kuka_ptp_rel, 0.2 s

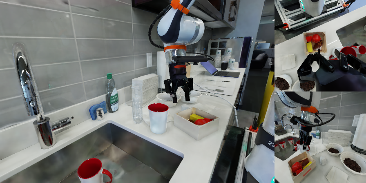R joints -11 -10 -6 -152 7 121 3, 314 -68 128, -30 21 -93, 42 91 7, 64. Camera 92 452 354, 65 -70 -31, -74 -67 -4

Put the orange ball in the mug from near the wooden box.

PTP_REL {A1 0.42, A2 -0.39, A3 -0.33, A4 -1.72, A5 -2.23, A6 1.16, A7 -6.38}
